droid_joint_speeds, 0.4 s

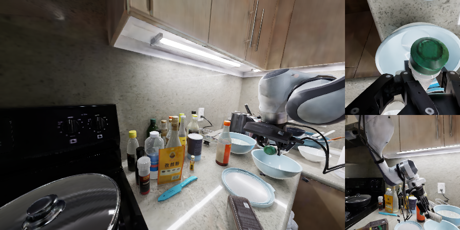R joints -38 6 20 -129 -37 134 106, 496 -235 149, -5 -40 -91, 99 -10 -1, 38. Camera 378 394 393, 81 -54 -21, -55 -84 3

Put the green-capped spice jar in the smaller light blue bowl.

[0.01, 0.21, -0.09, 0.04, -0.44, 0.06, 0.31, 1.00]
